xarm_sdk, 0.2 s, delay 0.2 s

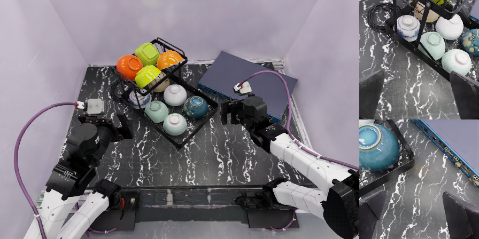R 328 -172 160, 86 24 -45, 27 -96 1, 80. L 221 251 264, 96 -9 -28, -5 -99 15, 91. Camera -126 25 850, 51 2 -86, 0 -100 -2
right.set_servo_cartesian([327.7, -171.5, 159.7, 178.8, -63.0, 17.0])
right.set_gripper_position(747)
left.set_servo_cartesian([220.9, 251.5, 263.9, 152.0, -71.9, 23.6])
left.set_gripper_position(850)

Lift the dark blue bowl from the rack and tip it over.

right.set_servo_cartesian([362.6, -114.1, 162.0, 180.1, -67.9, 24.2])
right.set_gripper_position(739)
